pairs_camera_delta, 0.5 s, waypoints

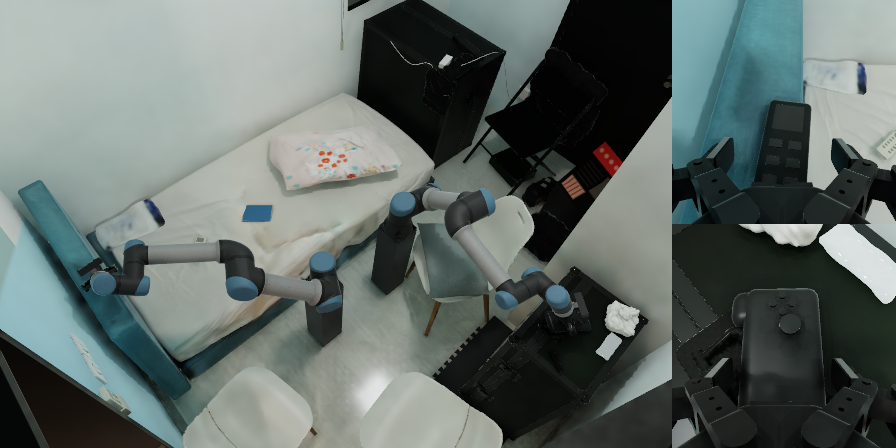R 939 389 2020, 50 46 74, 6 83 -55, 85. L -951 210 2012, -48 -1 88, 72 -57 39, 85. Camera 2775, 1 -55 -83

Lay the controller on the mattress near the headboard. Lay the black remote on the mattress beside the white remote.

R: position x=+2 y=+4 z=+6 rotation rx=+0.2 ry=-0.2 rz=+0.1 grip=+1 | L: position x=+0 y=+0 z=+4 rotation rx=-0.1 ry=+0.0 rz=+0.2 grip=+1
